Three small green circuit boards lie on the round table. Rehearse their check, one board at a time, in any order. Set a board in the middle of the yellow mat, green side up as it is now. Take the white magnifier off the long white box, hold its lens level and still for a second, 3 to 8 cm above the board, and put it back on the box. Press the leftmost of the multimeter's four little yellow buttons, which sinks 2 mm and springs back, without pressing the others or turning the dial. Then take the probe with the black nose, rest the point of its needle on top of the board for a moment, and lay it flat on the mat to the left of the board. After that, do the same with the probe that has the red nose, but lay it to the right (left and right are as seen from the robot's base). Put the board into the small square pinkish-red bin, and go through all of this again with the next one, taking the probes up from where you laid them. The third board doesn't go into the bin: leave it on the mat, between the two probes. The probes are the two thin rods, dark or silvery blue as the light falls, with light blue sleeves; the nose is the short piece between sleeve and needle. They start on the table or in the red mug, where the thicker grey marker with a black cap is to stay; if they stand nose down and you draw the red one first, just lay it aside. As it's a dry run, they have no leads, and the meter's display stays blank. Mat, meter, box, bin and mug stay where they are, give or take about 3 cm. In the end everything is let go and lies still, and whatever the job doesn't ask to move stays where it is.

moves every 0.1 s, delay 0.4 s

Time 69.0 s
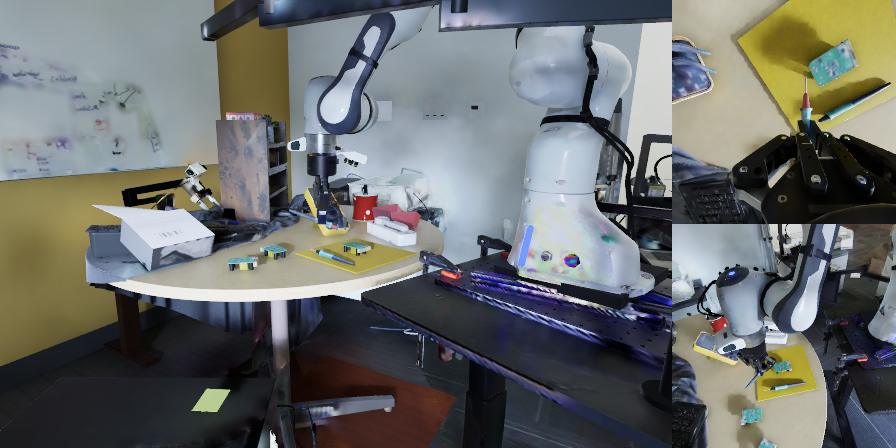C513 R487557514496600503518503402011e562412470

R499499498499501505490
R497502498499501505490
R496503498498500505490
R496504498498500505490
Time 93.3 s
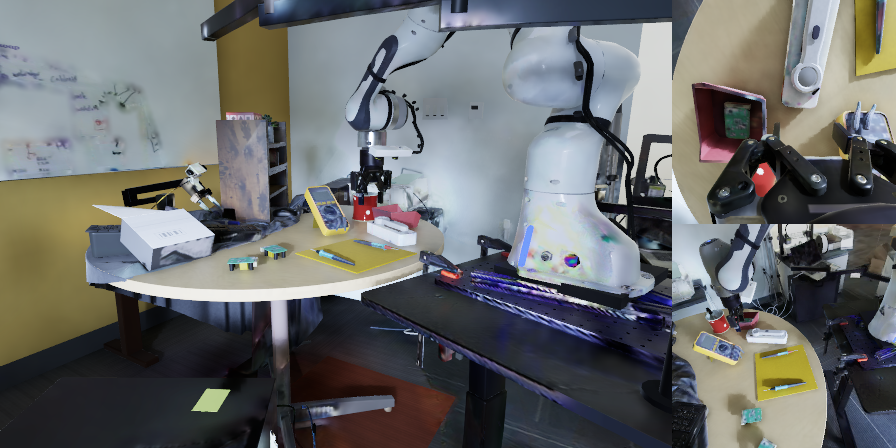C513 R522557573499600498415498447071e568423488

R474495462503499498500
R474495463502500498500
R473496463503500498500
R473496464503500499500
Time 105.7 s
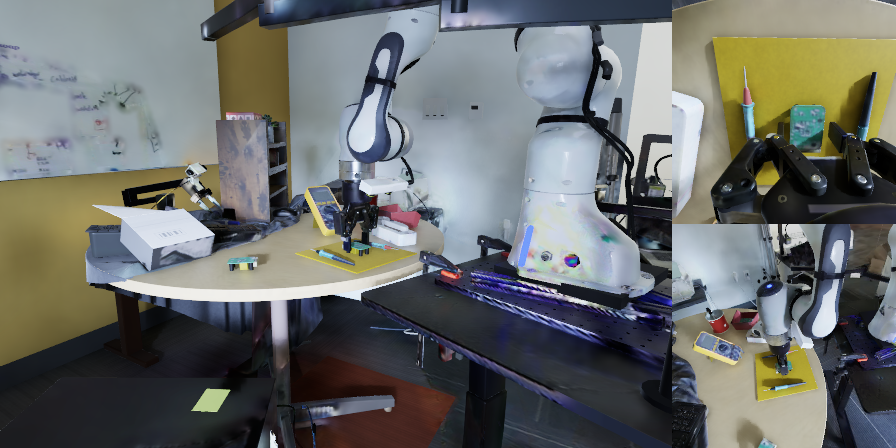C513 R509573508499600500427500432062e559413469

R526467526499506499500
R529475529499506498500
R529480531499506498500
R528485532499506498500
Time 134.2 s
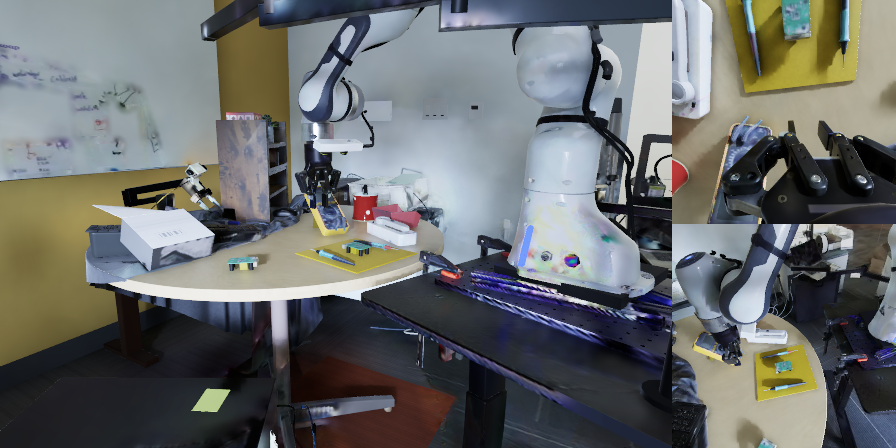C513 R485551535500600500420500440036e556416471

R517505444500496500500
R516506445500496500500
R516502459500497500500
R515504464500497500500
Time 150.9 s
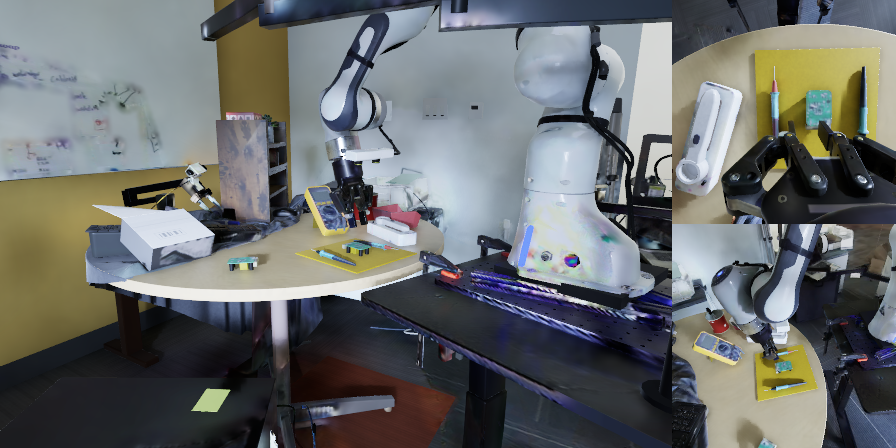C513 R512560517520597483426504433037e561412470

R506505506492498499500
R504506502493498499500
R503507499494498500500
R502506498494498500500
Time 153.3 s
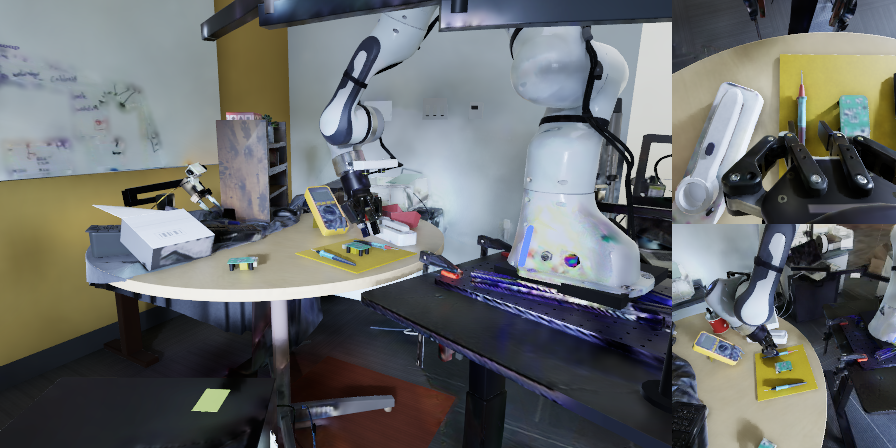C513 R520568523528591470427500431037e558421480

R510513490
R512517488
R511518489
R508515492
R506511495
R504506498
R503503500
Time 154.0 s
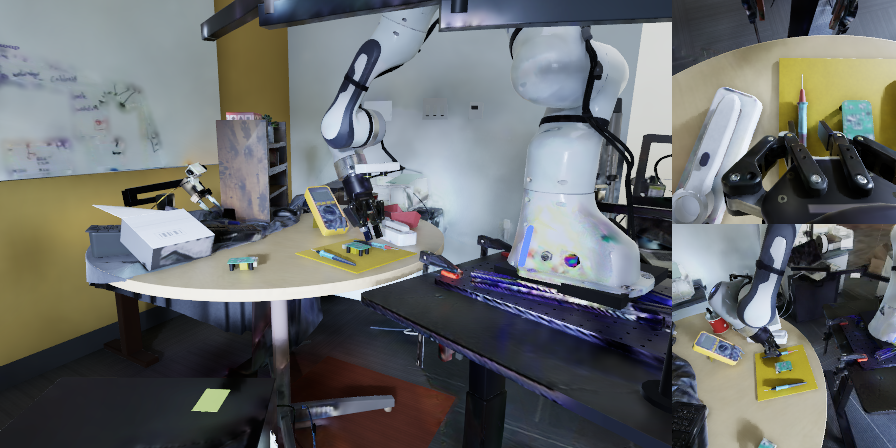C513 R522570520529590469427500432037e557422481

R502502500502499502500
R502502500502499502500
R502502500
R502501499
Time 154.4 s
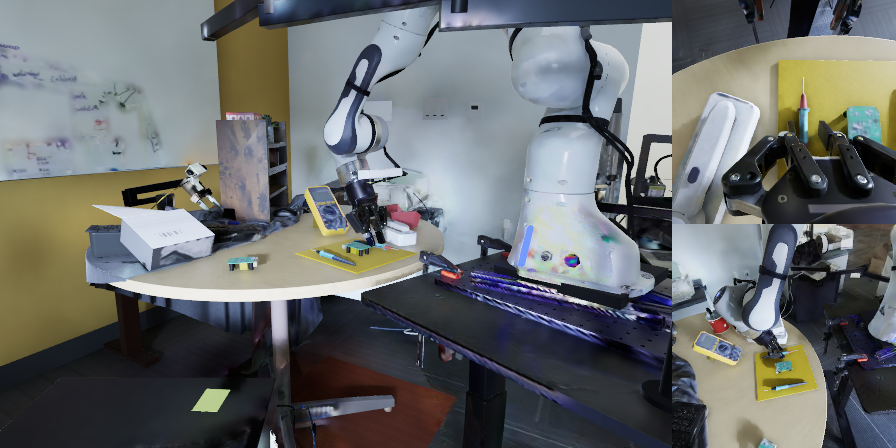C513 R524573519529590468427499432037e557423481

R502499499
R502498500
R502496500501499500464
R501496500501500500464
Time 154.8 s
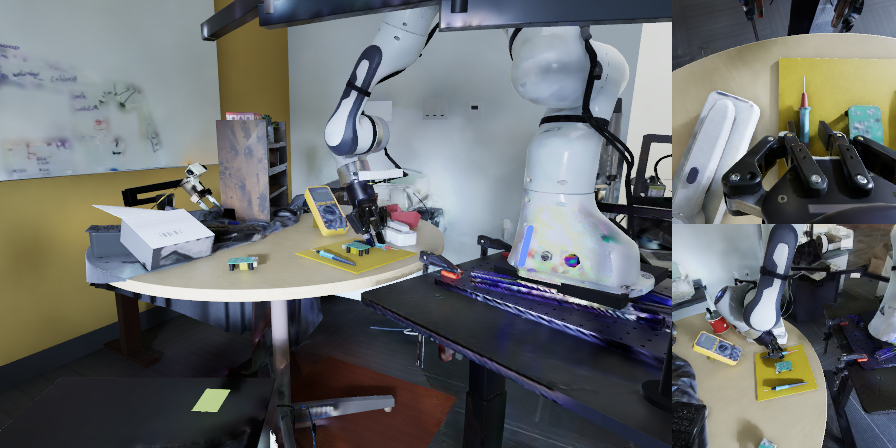C513 R524574519528591469427499431037e557423481

R501497501501500499467
R501498501501500499477
R501499501500500499487
R501500501500500499490
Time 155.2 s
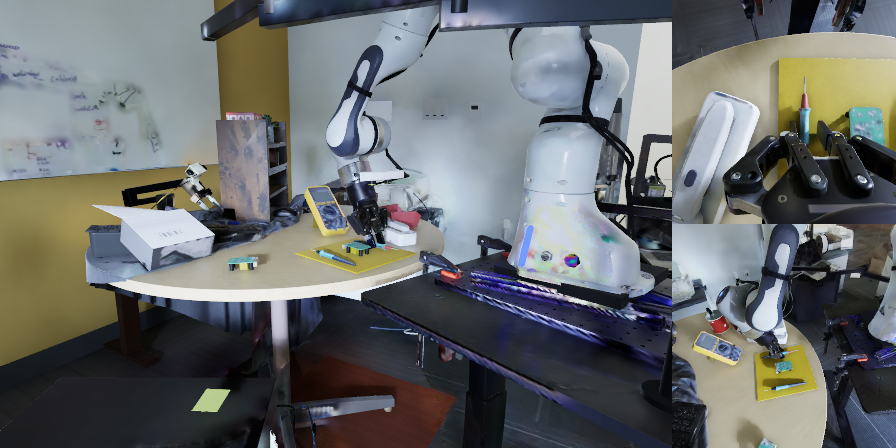C513 R524574519527591470427499431028e557423481

R498489504502500500490
R494477507504501502490
R487469508509503506490
R483465506514505510490
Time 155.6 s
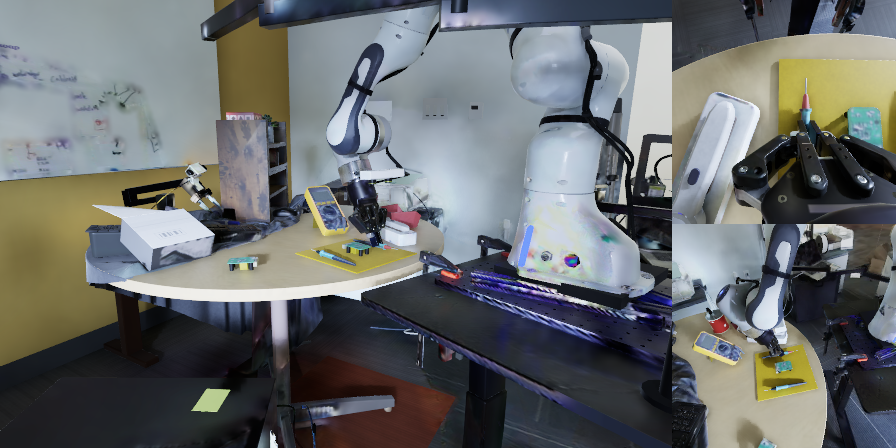C513 R524574519527591470427499431011e558422480

R478467501517507513490
R474470495518509514490
R470474490518510514490
R468478489517510514490
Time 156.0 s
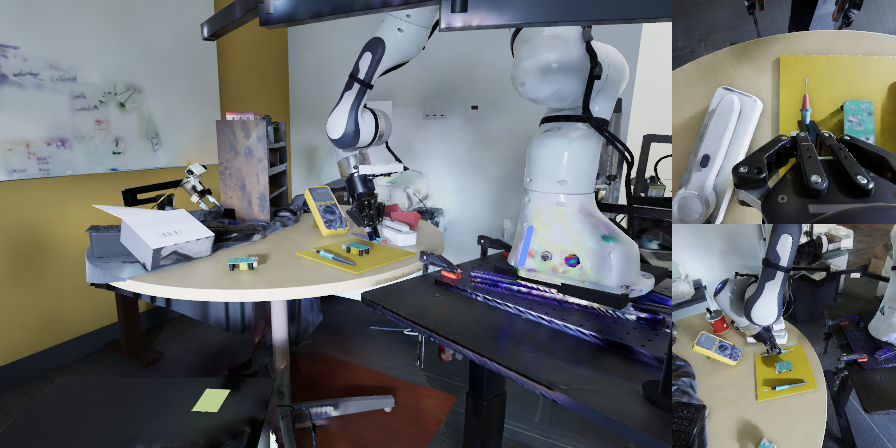C513 R521569522524594475427500431011e559419478

R476485489512508510490
R479490491511507509490
R482493495510507508490
R483495498510506508490
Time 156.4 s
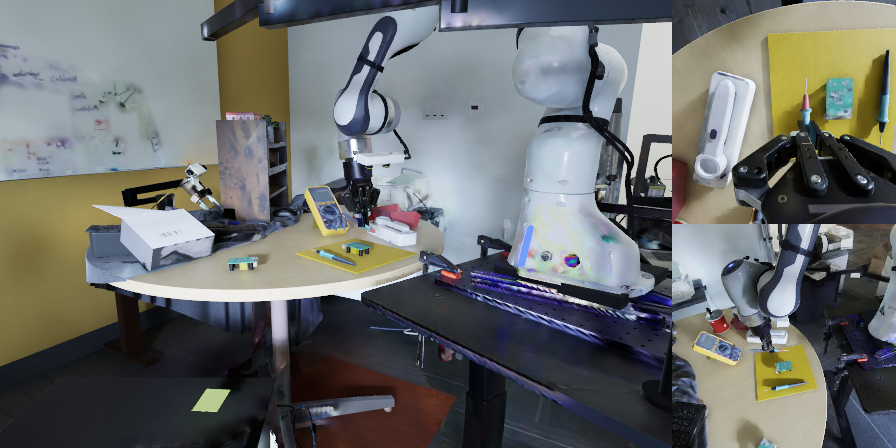C513 R513561523508599492423502436011e564411470

R485496499509506506490
R490497500506504504490
R492501500504504503490
R493503501504504503490
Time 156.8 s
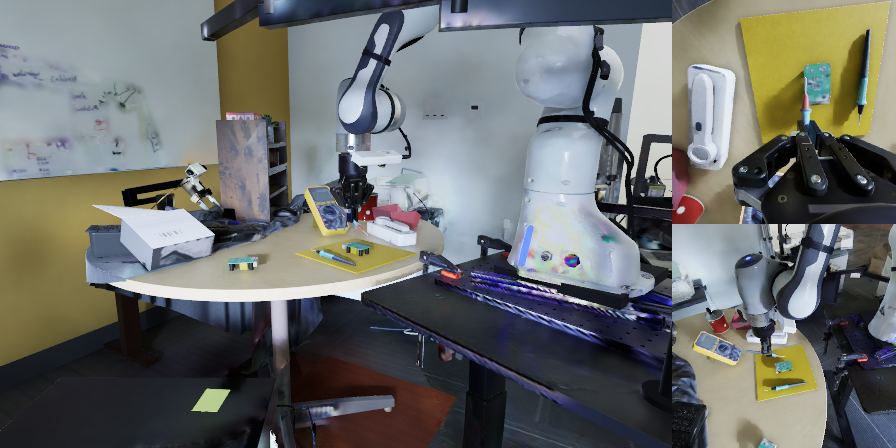C513 R506557521498600504420500440011e565408464

R493506502504504503490
R493508501504504503490
R492511501504504503490
R493511501503503502490
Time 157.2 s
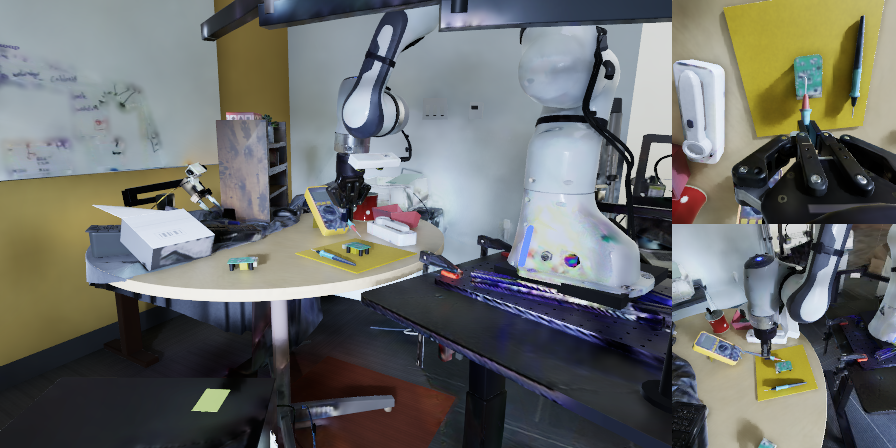C513 R503557520493599510419500442011e564407463

R494510502502502501490
R495508503
R496506504
R497506504
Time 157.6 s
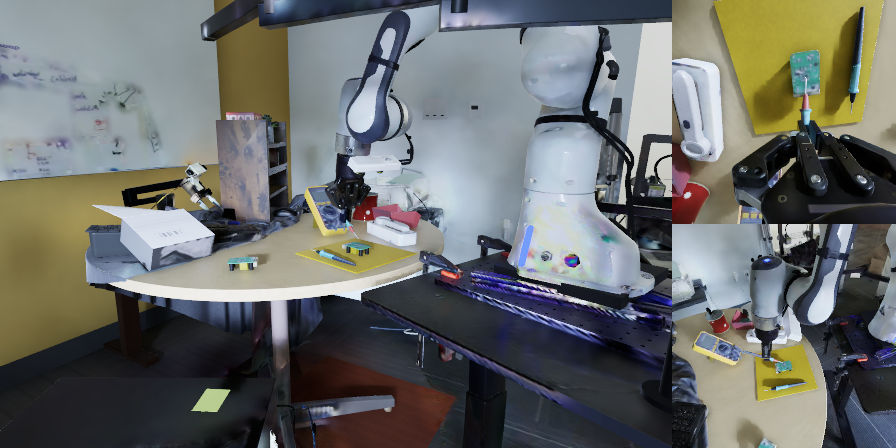C513 R502557520490599514418499443011e563407462

R497506504
R496506503
R496504503
R496503503
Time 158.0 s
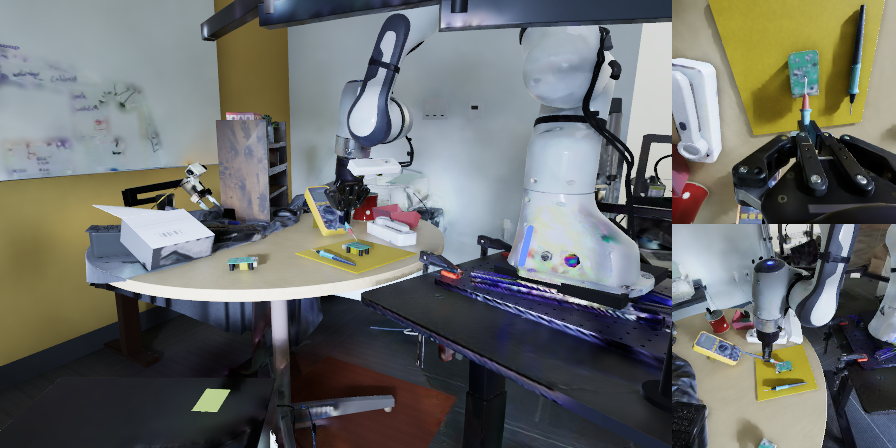C513 R501558519489598515417499444011e562408462

R497501503
R499500502
hold
hold
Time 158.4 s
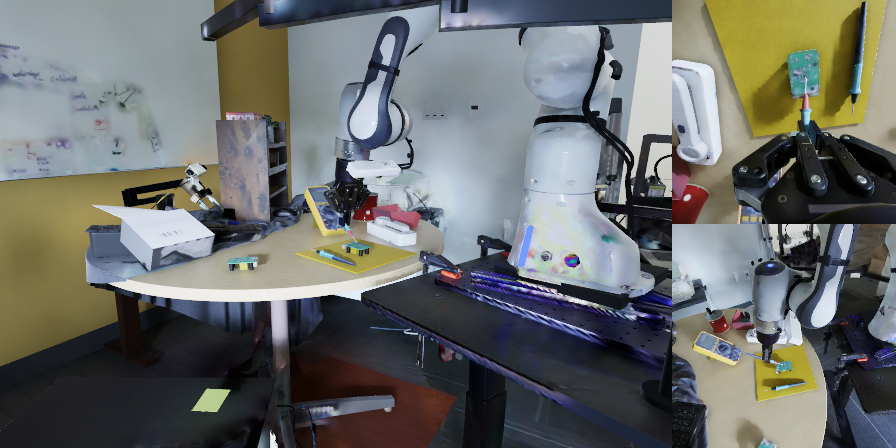C513 R501559520489598516417500445011e561409463

R501502500
R501505499
R501508500
R500507500
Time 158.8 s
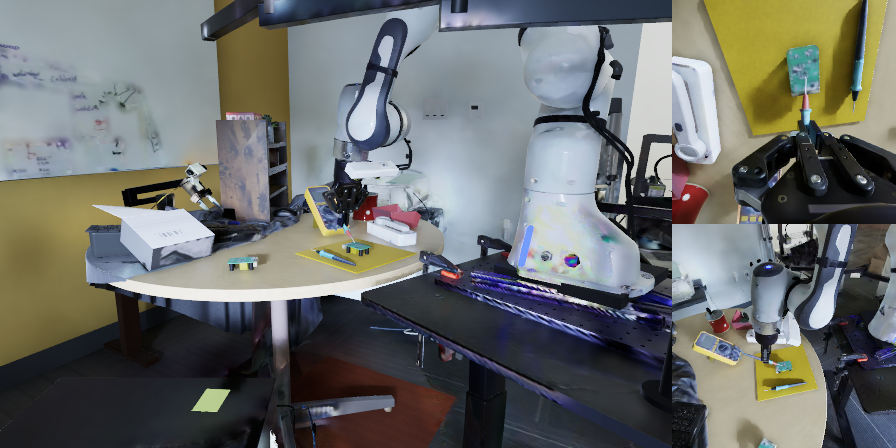C513 R500560520489598516416500445011e560409463

R500505500
R500504500
R500504499
R500504499
R500504499
R500503499
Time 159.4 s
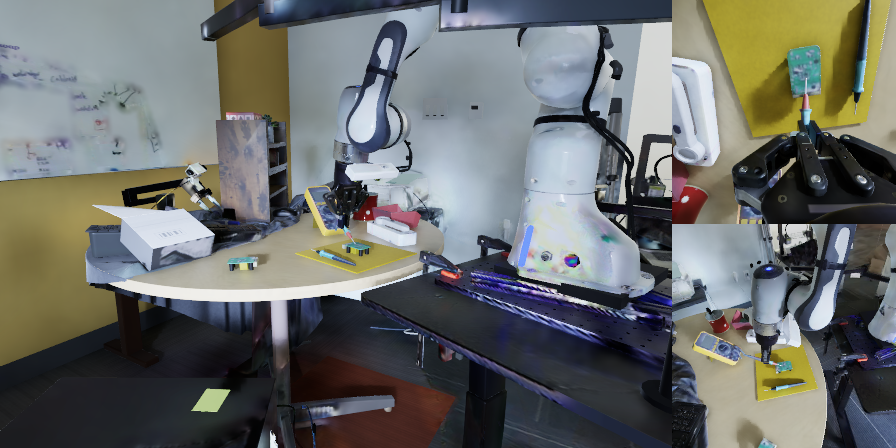C513 R501561520489598516417500445011e559410464

R500503499
R500503499
R501502499
R501502499
R501501498
R501501498
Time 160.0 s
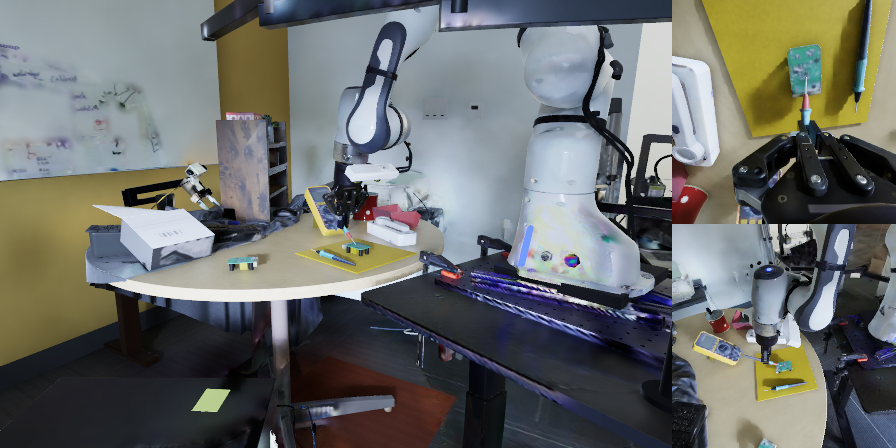C513 R500561521489598516417500445011e559410464

R501501498
R501501498
R508491498496499497490
R514481497492498494490
R528484497486495489490
R537484499482493487490
R541488502480491486490
R540494502479491486490
R534503500478491487490
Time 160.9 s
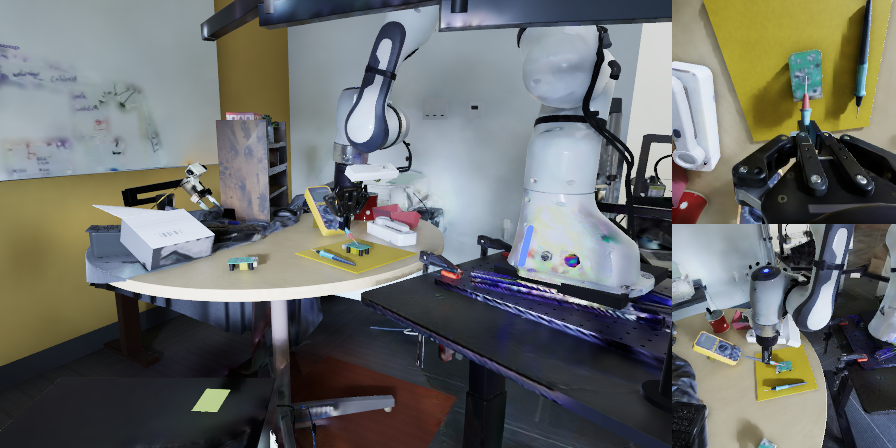C513 R503562520493599512417501445011e560410465

R526509499479491489490
R515511499482493492490
R506513500485494494490
R499512500487495496490
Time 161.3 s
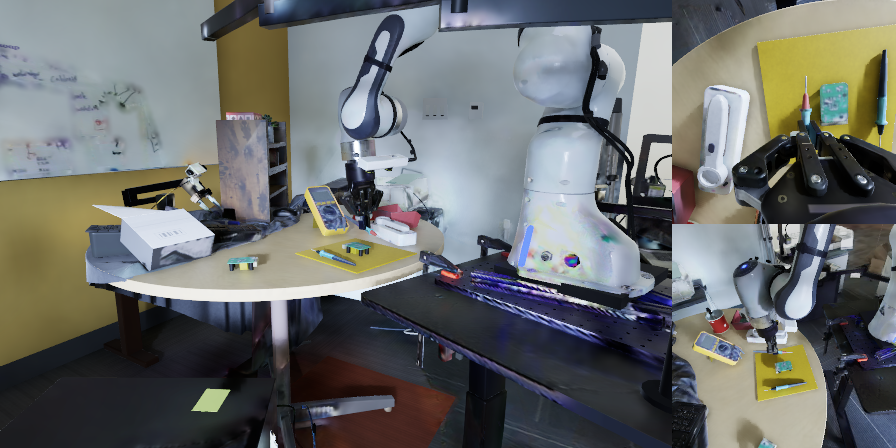C513 R517562519511599494420505440011e564410468

R496510501489496497490
R495507502490496498490
R495502502492497500490
R494500502494497501490
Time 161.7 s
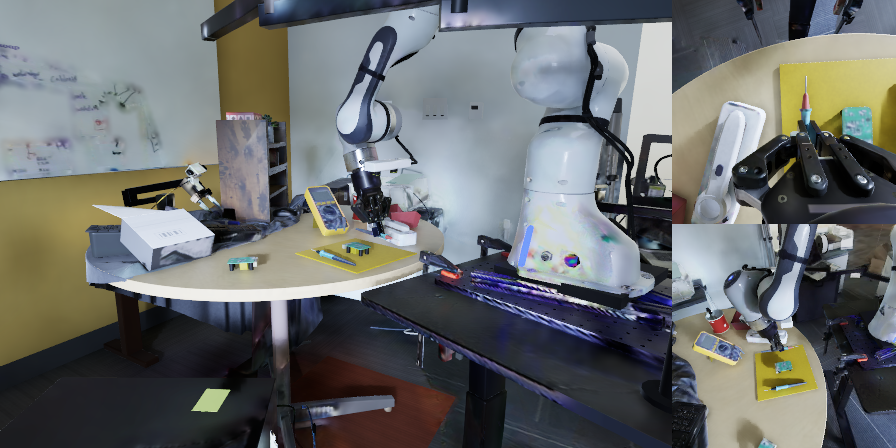C513 R525568519523595480424505435011e562415475

R494498502495498502490
R494498502496498503490
R494497502496498503490
R494499502497498503490
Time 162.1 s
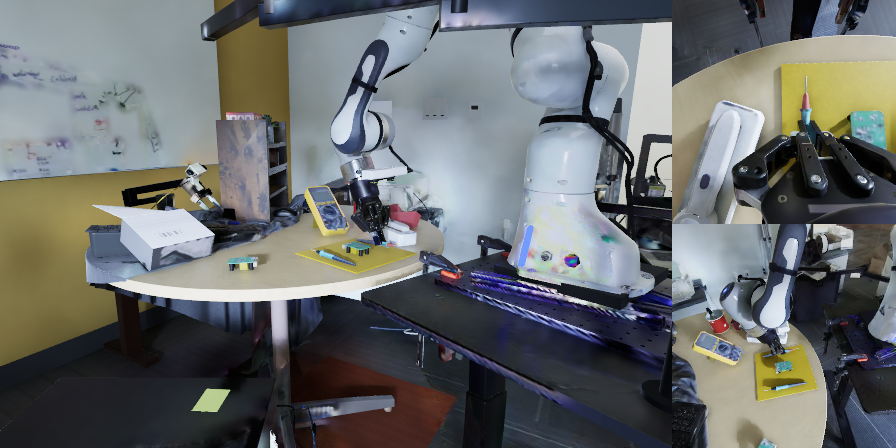C513 R526573518528592474426504433011e559420479

R494500502497498503490
R494500502497498503490
R494500502497498503490
R494500502497498503490
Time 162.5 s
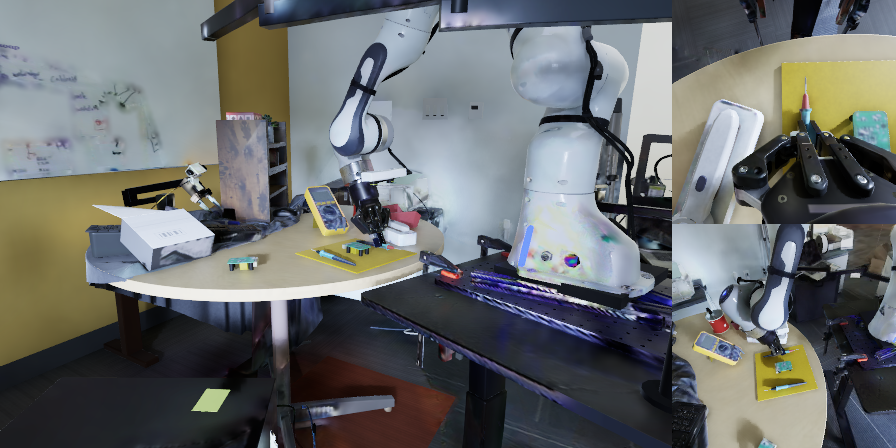C513 R526574518529592473426504433011e558421480

R494500502497498503490
R494500502497498503490
R494500502497498503490
R494500502497498503490
R494500502497498503490
R497499501497498503526
R500499500497498503526
R500499500497498503525
R499497501497499504515
R496483499497498504506
R494469498497498504500
R489458495497498504500
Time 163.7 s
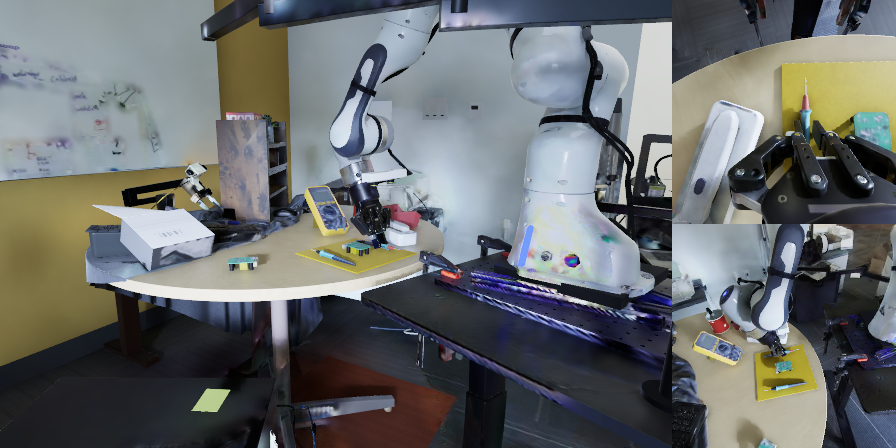C513 R526574518529592473426504432021e558421480

R485448492497499503500
R475452487500499506528
R468459482503499508528
R466470478508500512526
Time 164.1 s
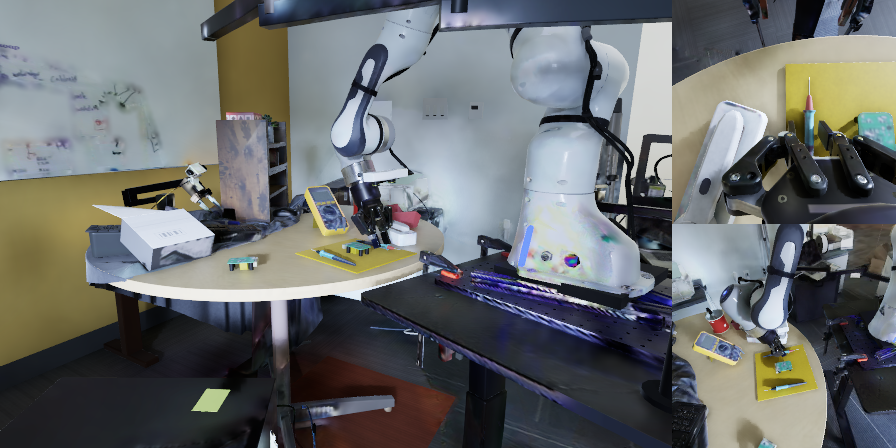C513 R527573519529592473426504432036e558421480

R467479476513500516516
R472485477515501518507
R478486478514501517500
R484485482512501515500
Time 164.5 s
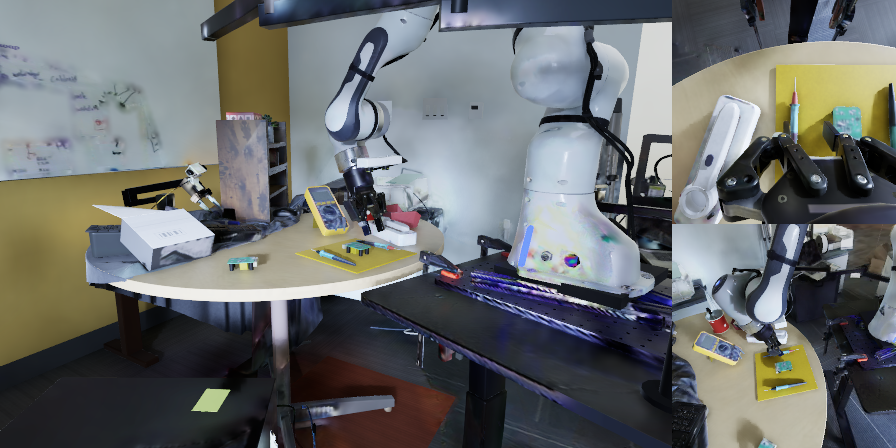C513 R522565518528593474427503431048e560417476

R491484488508501510500
R495487492506501508500
R496490496505501506500
R497493498505501506500
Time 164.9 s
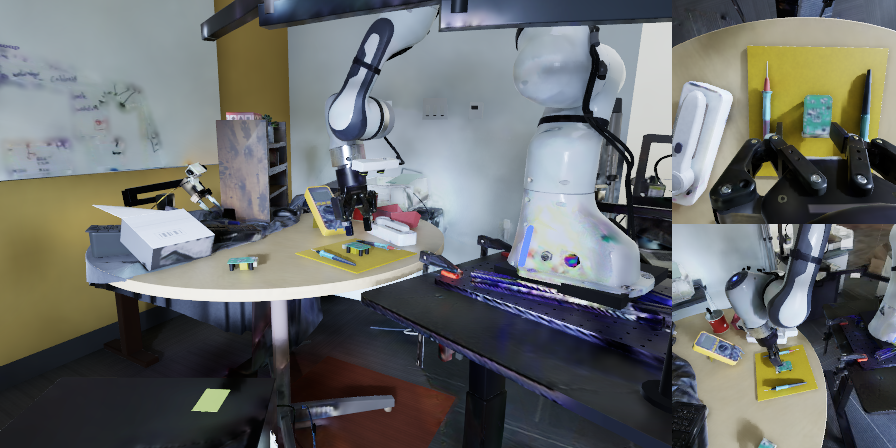C513 R511565512512599489428501431065e561412469

R497495498504501505500
R497496499504500505500
R497497500504500504500
R497497501504500504500
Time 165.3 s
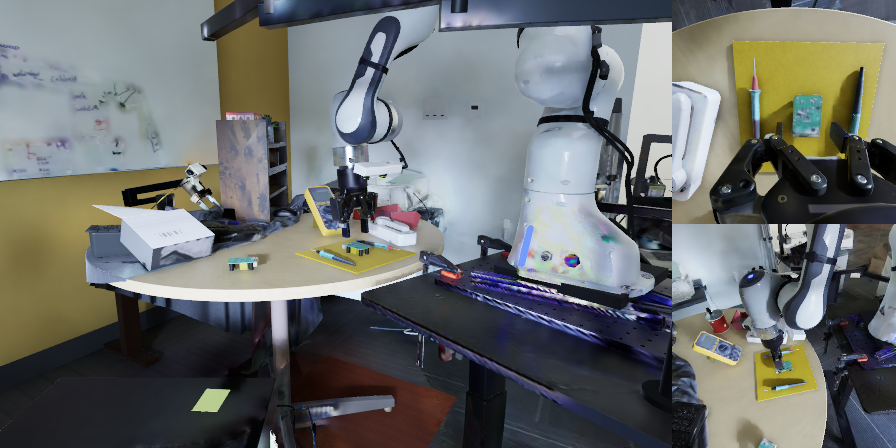C513 R509565510506600495427500431065e562410467

R497496502503500503500
R498494503503500502500
R499492504
R499491504
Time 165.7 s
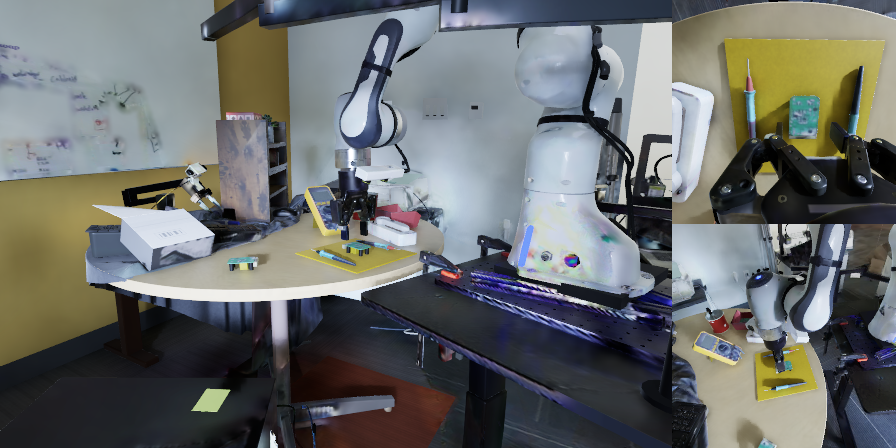C513 R508567509502600497427499432065e562411467

R499491504
R500492503
R501492502
R501493500
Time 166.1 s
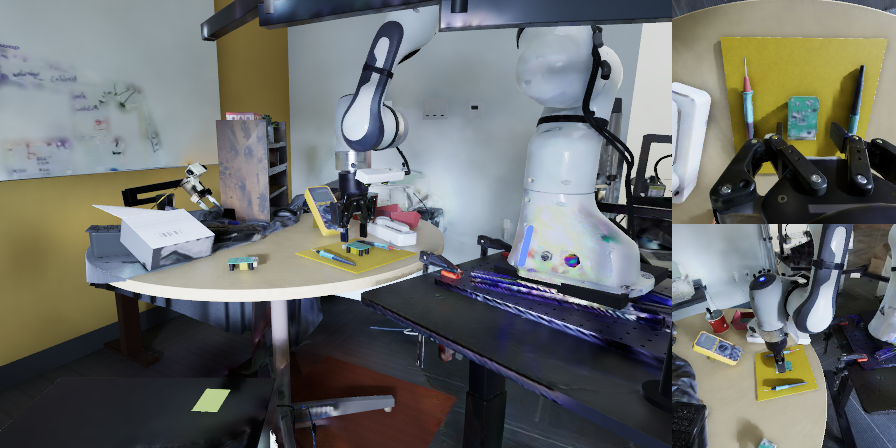C513 R508568508501600499427500432065e561411467

R501495499
R501497499
hold
hold
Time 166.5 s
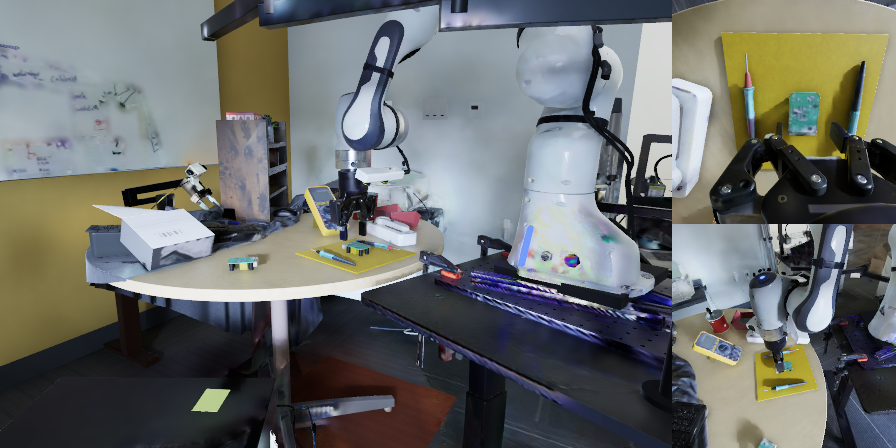C513 R507567510500600500427500432065e561410467

hold
hold
hold
R504509497
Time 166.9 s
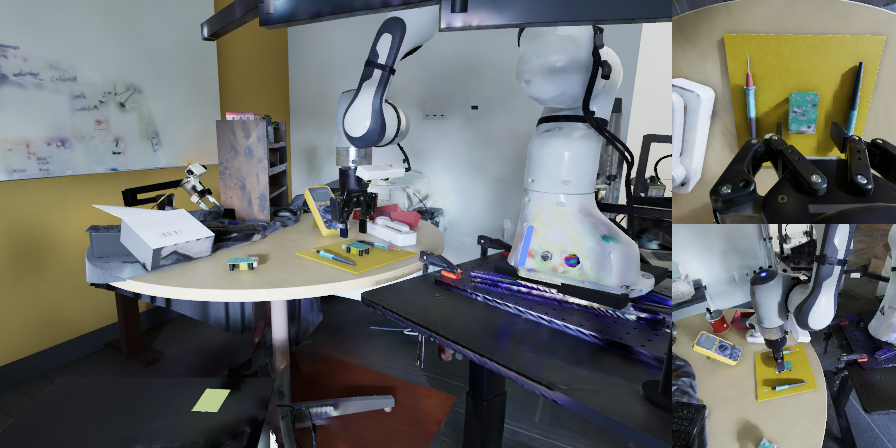C513 R507565509500600500427500431065e562410466

R507517495
R507524494
R505528495
R501523497
R499517499
R497510501
R496506503
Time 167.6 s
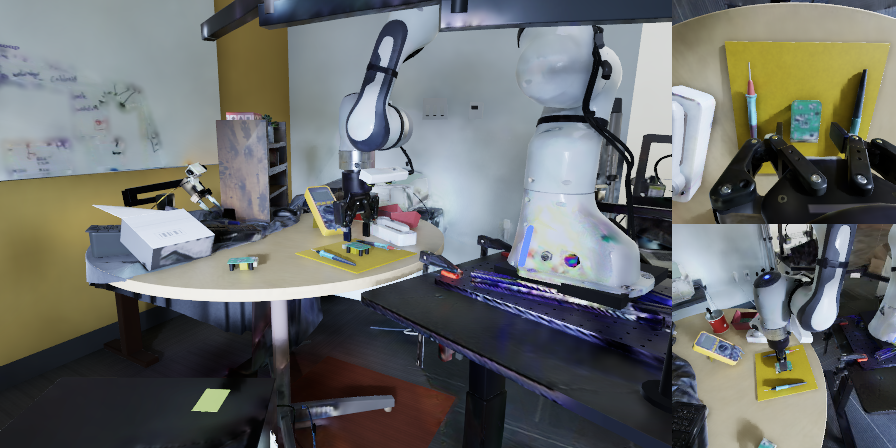C513 R510568508500600500427500432065e561410466

R496504503
R496504503
R497504503
R497504502
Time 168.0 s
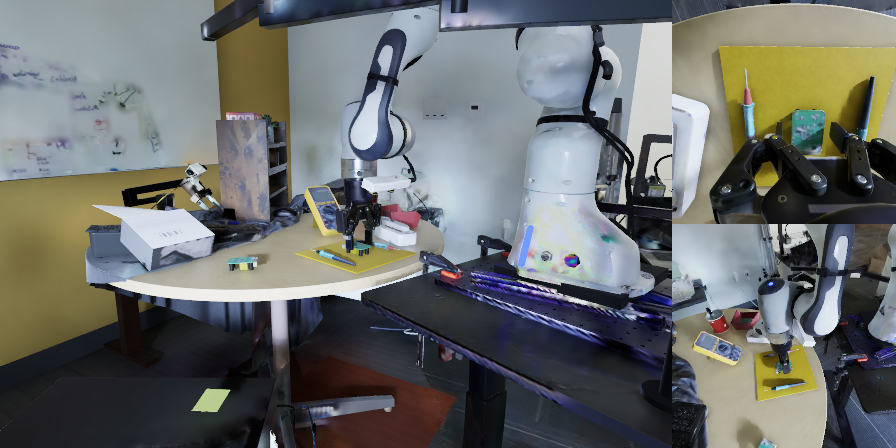C513 R511572507501600500427500432065e559412468

R498503502500500500460
R498502501500500500460
R499501501500500500460
R499500500500500500460
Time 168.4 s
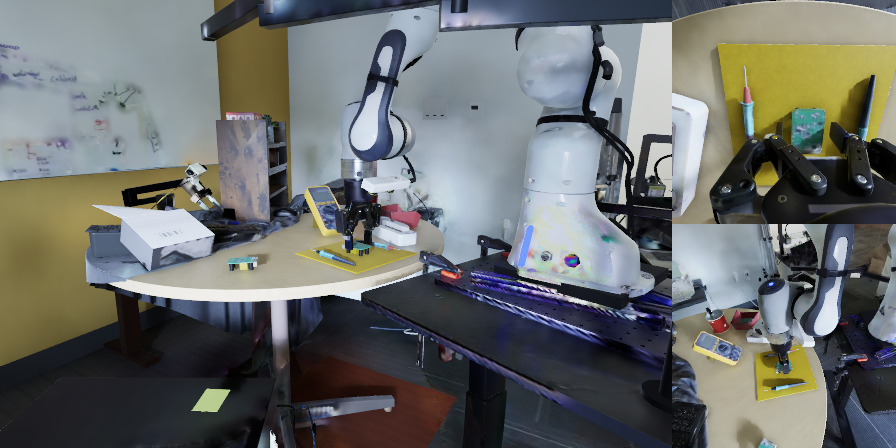C513 R510572507500600500427500432065e559413468

R500499500500500500460
R500499500500500500460
R502480505500500500460
R504461510500501500490
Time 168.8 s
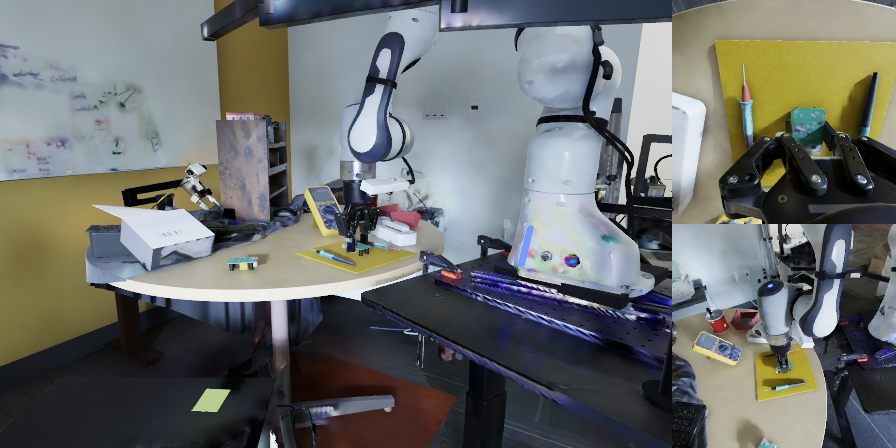C513 R510573507500600500427500432043e558413469

R511455521499502500490
R518454529499503499490
R521460531498503499490
R523469533497503500490
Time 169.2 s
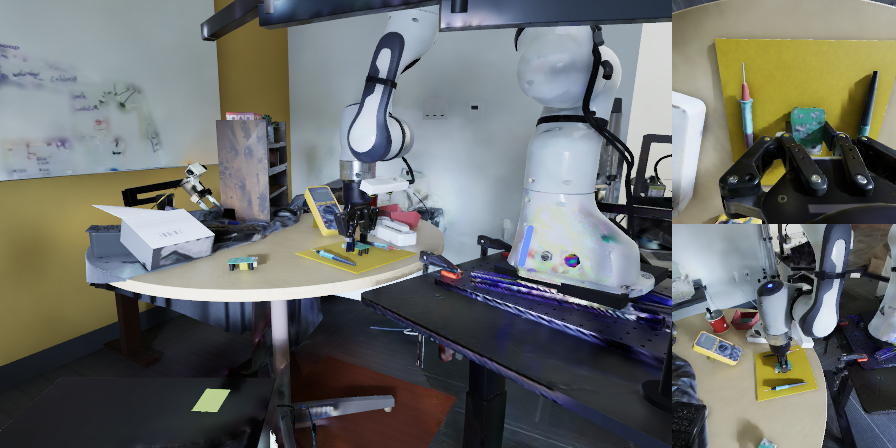C513 R509572508500600501427500432043e559413469

R522476533497502500490
R521480533497502500490
R521483534497502500490
R521484535497502500490
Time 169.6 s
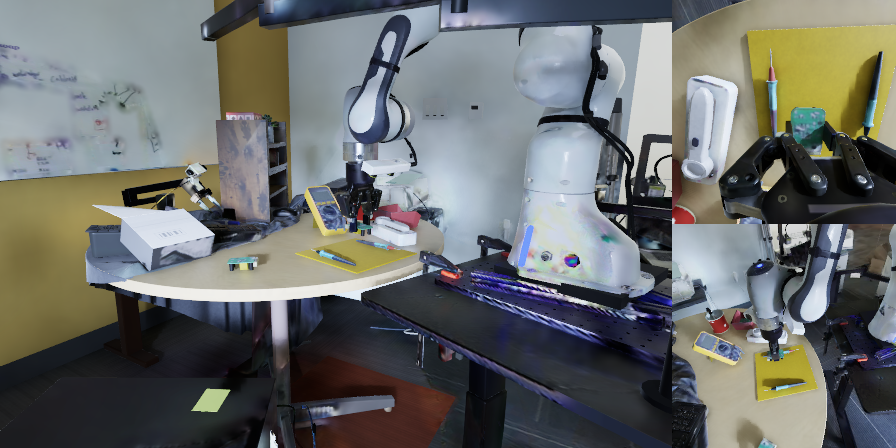C513 R512562518500600503424502435043e566408466

R519485535497501500490
R519486536496501500490
R519488537496501500490
R517491537496501501490
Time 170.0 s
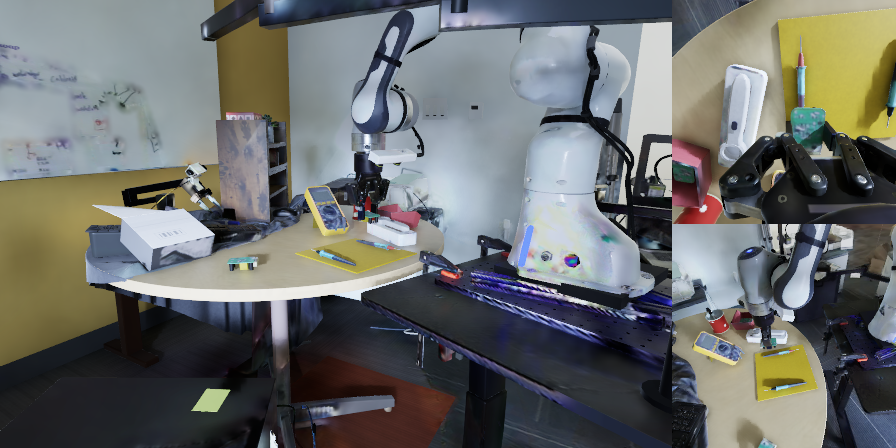C513 R518557530500600503421502439043e570407468

R517494538496502501490
R517496539496502501490
R516497538496501501490
R515497538496501501490
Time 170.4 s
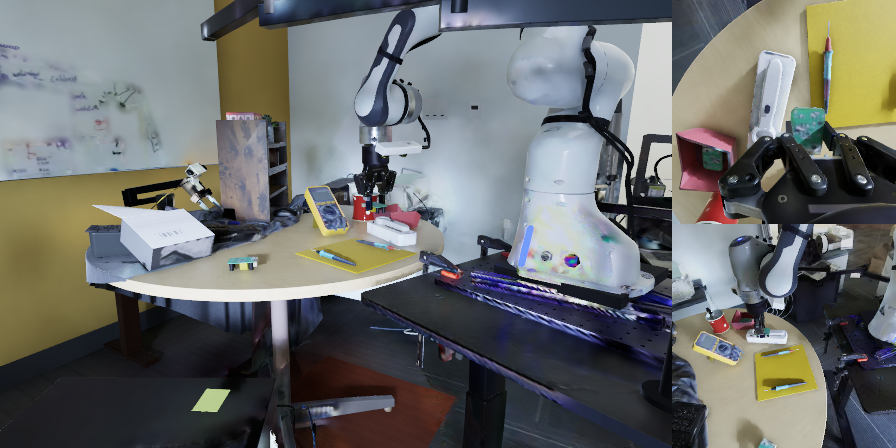C513 R525552543501600503419503442043e572408470

R514498538496501502490
R514499538496502502490
R515500539496502502490
R515501540496501502490
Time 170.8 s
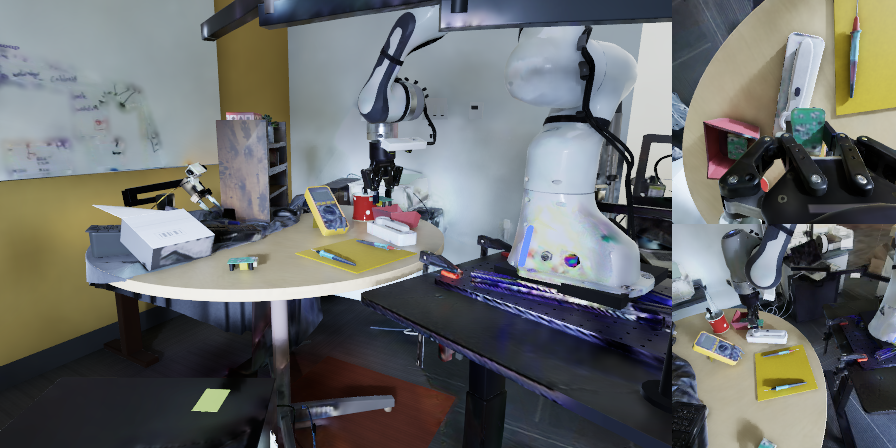C513 R531550555501600503416503445043e573410474

R514502540496501502490
R513504540496501502490
R513506541496501502490
R512511540496501502490
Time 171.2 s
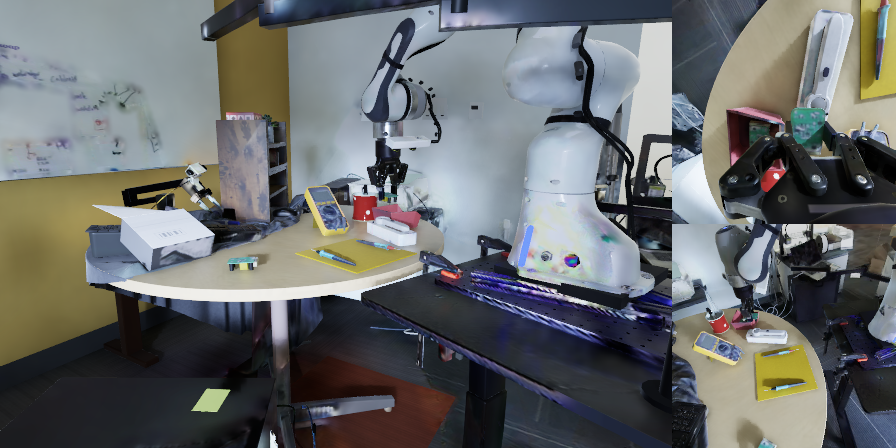C513 R536550568502600503414503449043e574413480

R512515539496501503490
R506513527496500503490
R502520517496500503490
R498524509496499503490
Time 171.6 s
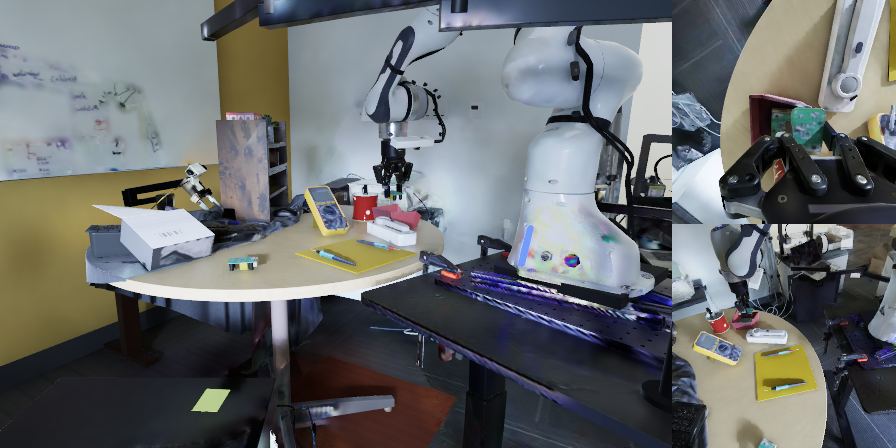C513 R542550581502600503412504452043e574419486

R497525505496499503490
R496524503497499503490
R496520502497499504490
R496516502498499504490
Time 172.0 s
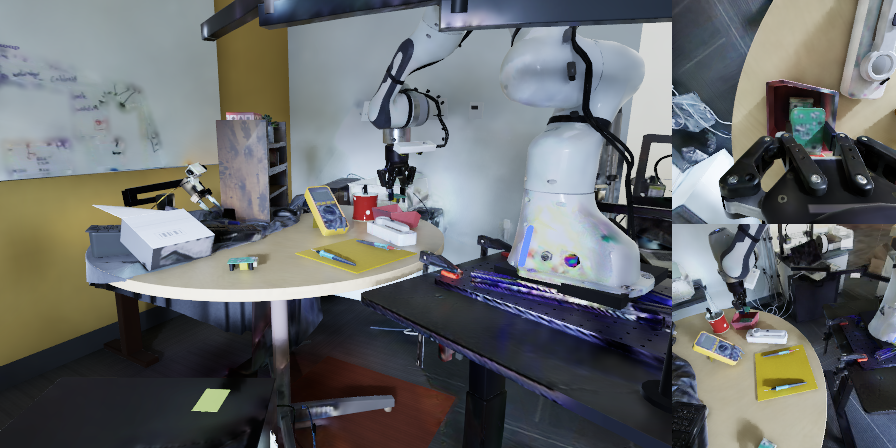C513 R546554589503600503411504454043e574424492

R496512502499498504490
R496509502499498504490
R496508501499498504490
R496508501499498504490
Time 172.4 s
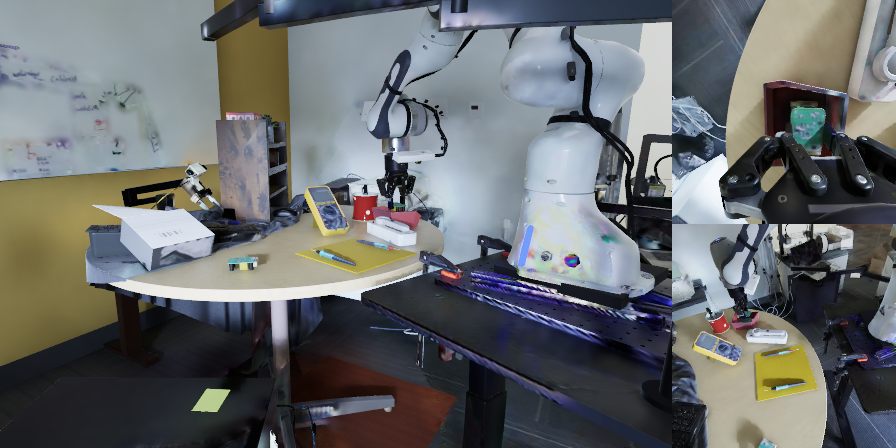C513 R546562590503600501411503455043e573430496

R496507500499498504490
R496507500499498504490
R496506500499498504490
R496504500499498504490
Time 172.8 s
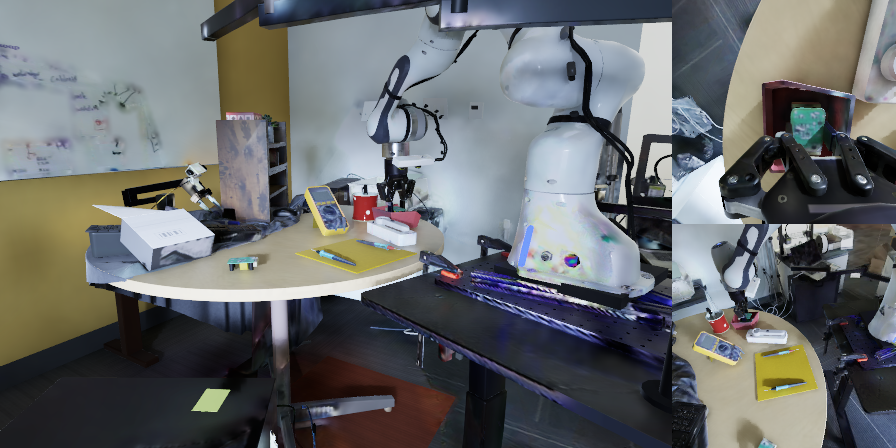C513 R546565590503600501411503455043e572432497

R496502500499498504490
R496500500499498504490
R496500500498498504490
R497500500499498503490
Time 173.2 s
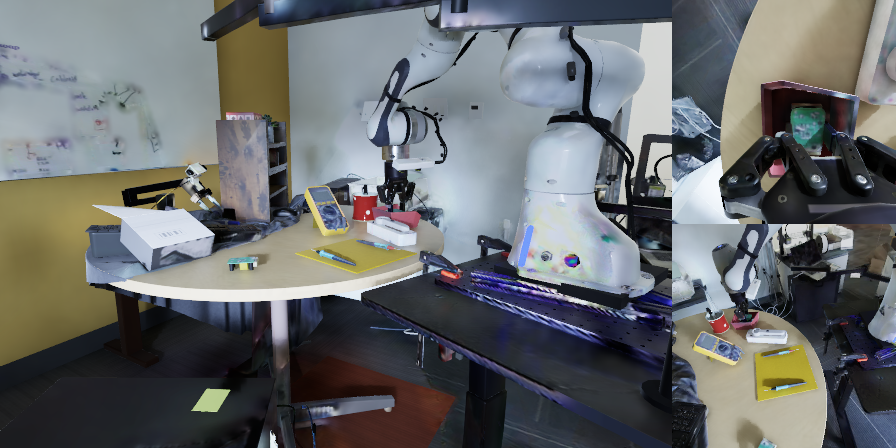C513 R546567590503600501411503455043e572433498

R498500500
R498500499
R498500498
R498500498
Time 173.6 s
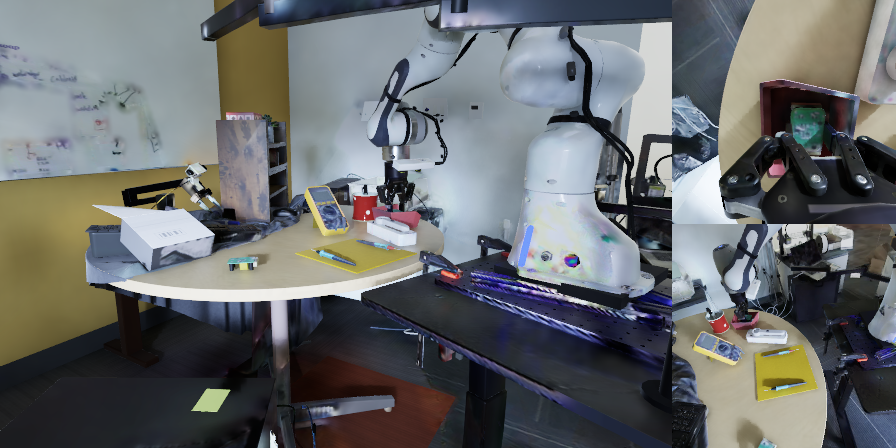C513 R545567591502600501411502454043e572433498

hold
hold
hold
hold
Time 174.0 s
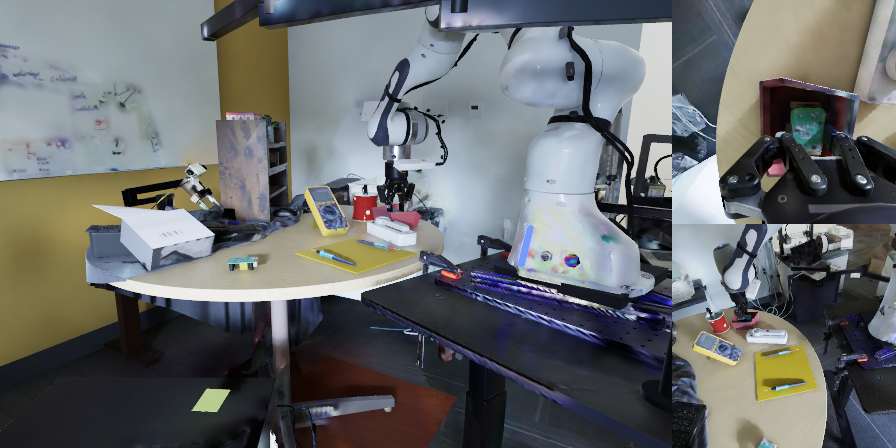C513 R545567591500600500412500453043e573433498

hold
R501500500499501500514
R500500500499501500511
R500500500499501500511
hold
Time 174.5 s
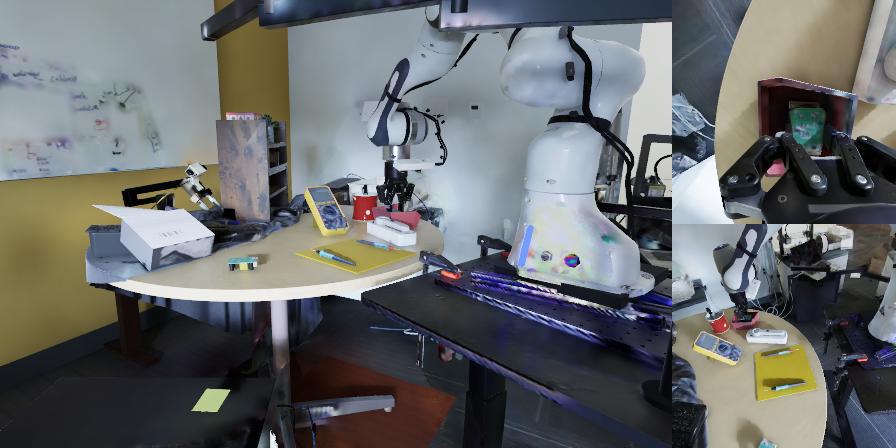C513 R545567591500600500412500453043e573433498

R500479497500499500500
R501458494500497500500
R495446478500492500517
R489440462500488500517
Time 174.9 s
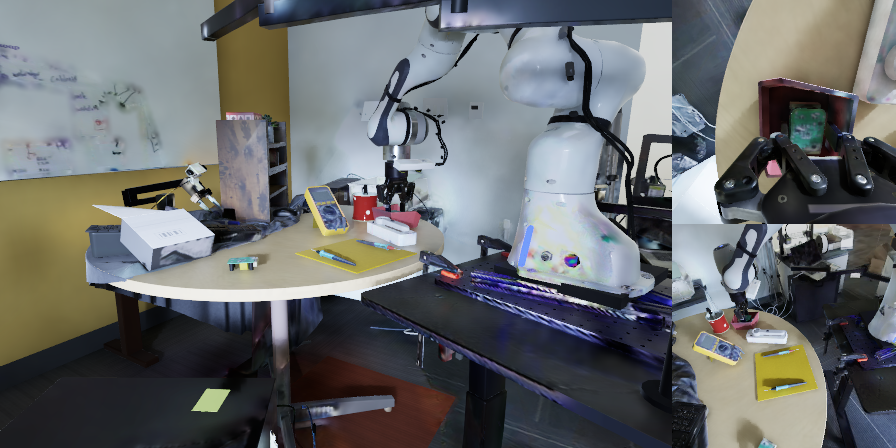C513 R545567591500600500412500453054e573433498

R483450449500487499514
R481464443500487498505
R482475443500488497500
R482484446500488497500
